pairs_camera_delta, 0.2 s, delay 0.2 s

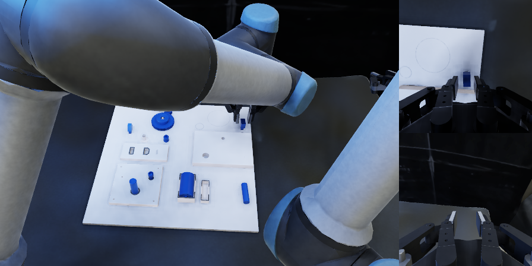R 448 -137 859, -5 -38 92, 99 -12 0, 30. L 116 -43 927, -3 66 75, 100 -1 4, 25. Camera 717, 2 -66 -75

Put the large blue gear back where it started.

R: position x=+0 y=+0 z=+0 rotation rx=+0.0 ry=+0.1 rz=+0.1 grip=+1 | L: position x=+1 y=-6 z=-5 rotation rx=+0.4 ry=+0.1 rz=-0.1 grip=+23
